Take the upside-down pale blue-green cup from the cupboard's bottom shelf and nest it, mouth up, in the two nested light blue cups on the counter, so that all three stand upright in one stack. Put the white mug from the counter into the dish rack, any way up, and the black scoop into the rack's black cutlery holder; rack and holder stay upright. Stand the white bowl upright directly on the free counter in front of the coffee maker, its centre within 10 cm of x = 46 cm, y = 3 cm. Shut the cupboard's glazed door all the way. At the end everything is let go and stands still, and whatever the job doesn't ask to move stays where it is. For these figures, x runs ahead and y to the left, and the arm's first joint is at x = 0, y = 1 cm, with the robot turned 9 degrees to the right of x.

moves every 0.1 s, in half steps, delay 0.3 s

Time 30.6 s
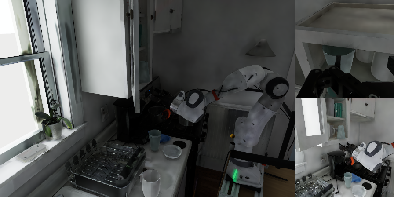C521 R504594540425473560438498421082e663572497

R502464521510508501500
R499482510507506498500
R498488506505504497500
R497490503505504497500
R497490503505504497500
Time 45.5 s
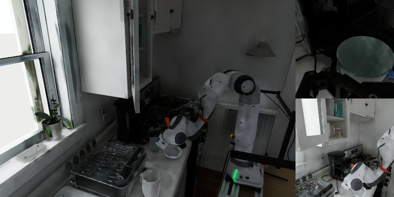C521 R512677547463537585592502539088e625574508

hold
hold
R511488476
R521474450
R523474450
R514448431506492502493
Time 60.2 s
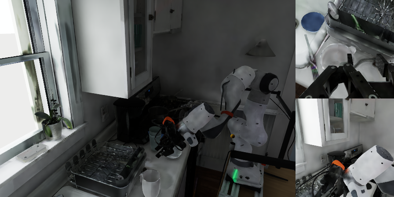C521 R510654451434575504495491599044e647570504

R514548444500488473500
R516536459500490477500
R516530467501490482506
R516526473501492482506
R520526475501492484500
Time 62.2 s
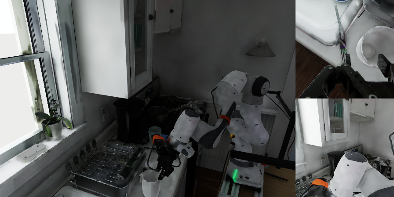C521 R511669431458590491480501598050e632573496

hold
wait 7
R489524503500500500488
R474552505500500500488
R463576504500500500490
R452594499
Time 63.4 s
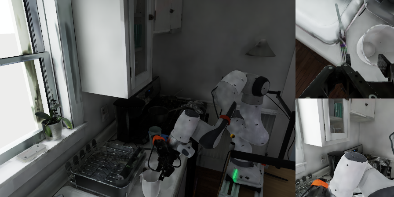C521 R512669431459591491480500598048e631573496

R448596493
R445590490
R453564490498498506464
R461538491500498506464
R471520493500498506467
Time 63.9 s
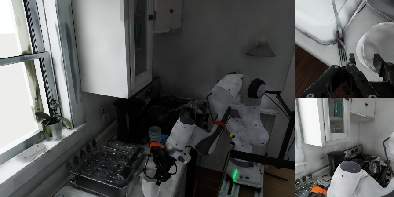C521 R509680432461592492481501598037e626575493

R476508495500500506476
R480506496498500506485
R482508497498500506492
R485478494498500506492
R490450491498500506492
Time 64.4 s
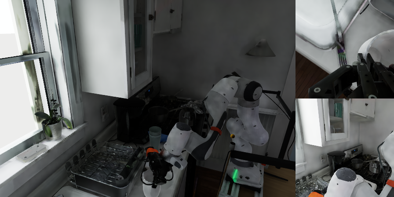C521 R505686432461592491480501598009e621577491

R491410487500506506492
R494374486500512508492
R495348490502522509492
R493334494501528511492
R493334496500532513492
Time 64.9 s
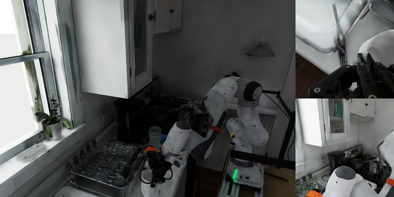C521 R503682430459591491480501598009e621577491

R492340493500534513492
R490346493500534513492
R488350492500536513492
R488368492500532513492
R490384493501528511492
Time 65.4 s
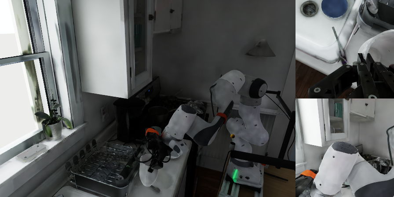C521 R500655428452588498496500600009e627575493

R493422496502518507492
R496452499501512504492
R498476499501508502492
R498486499
R498488499
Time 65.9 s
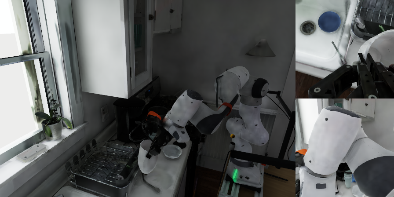C521 R498636427448585506512501599009e629574493

R499488498
R499488496
R501490496
R501494498
hold
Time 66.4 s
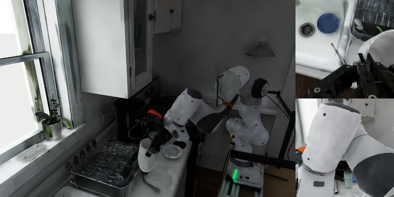C521 R498634427447585507514501599009e628574493

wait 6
R472498511
R442496519499498502492
R440496520
R422496525
R412494524499496502492
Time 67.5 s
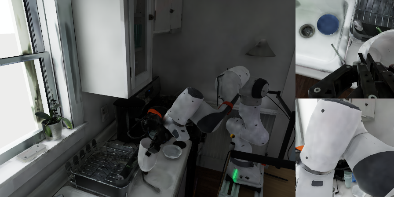C521 R497633427447584508515500599009e627575492

R401492523497494503492
R421494512497494503492
R417494511495492503492
R414494510496492501492
R404492514495492503492
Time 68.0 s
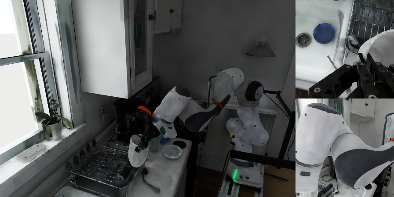C521 R485632433446583510518500598009e621578490

R422494510496492501492
R417498511496492501492
R413500512494492500492
R402500515494492500492
R422500510494494500492
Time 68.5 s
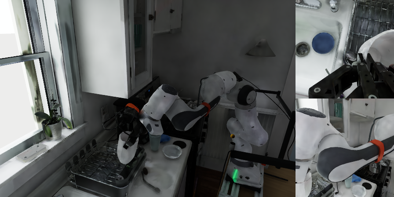C521 R471631437444582510517500598009e612582488

R426522510495494496492
R429542506494494492492
R427554506495492488492
R438572505494492486492
R448584499494492484492
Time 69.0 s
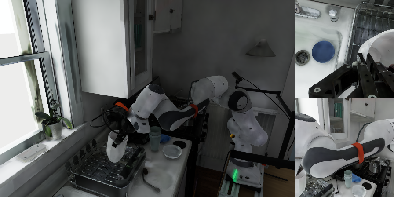C521 R458632441444582508517502599009e602589486

R462594495493494481492
R474566490494494486492
R481566488491494487492
R483568489491492487492
R488568492491492487492
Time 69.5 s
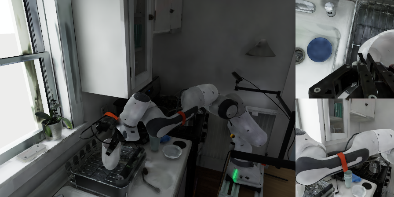C521 R450647443451587508517500598009e592599485

R487570494493494488492
R489564495493494490492
R492556493492494491492
R494540492493494494492
R494530492493492496492
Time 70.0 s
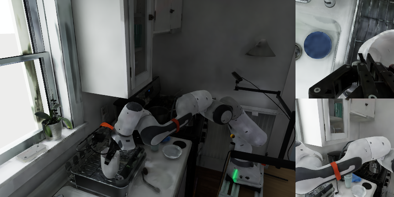C521 R447660443457590507517501598009e586607484

R494524492493492496492
R493520494492492498492
R493520494492494498492
R493520494492494498492
R492520493492494498492
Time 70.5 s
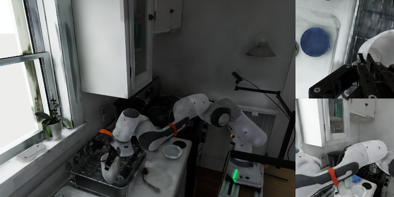C521 R447668443460591507517500598009e584610483

R492520491492494500492
R492514491492494500492
R492508491492494500492
R492504491492494500492
R492500491491494502492
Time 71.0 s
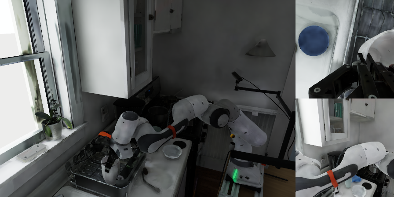C521 R447672443461592507517499598009e583611483

R494500492491494502492
R494500492492494500492
R497502495494494500492
R499502498
hold
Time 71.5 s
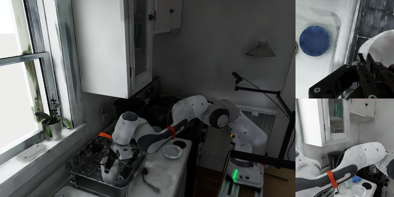C521 R446672443461592506517501599009e583612484

R502502499
R504502499
R504502499
hold
hold
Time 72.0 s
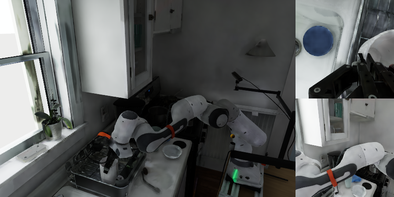C521 R446672442460592503515503599009e582612484

R504500501501500498532
R504498501501500498532
R504498501501500498530
R506500502501502498522
R516478501501502498513
R527454500501502498505
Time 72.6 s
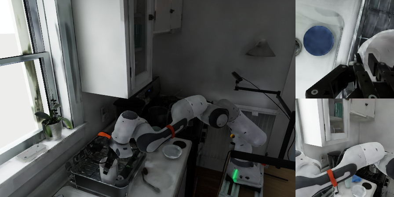C521 R445672442460592502514504599023e583612484

R548424500501502498510
R568404503501502496511
R590396508504502495531
R604396514504504495523
R603414518504504495536
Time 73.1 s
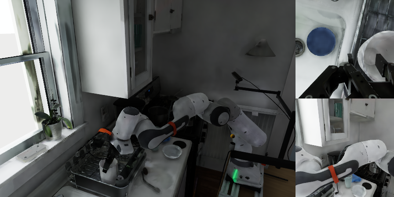C521 R447664441459591501513505599047e585608485

R596432520502506494527
R571466521502506494519
R547492518502508494510
R527510514500508494500
R516516511499508496500
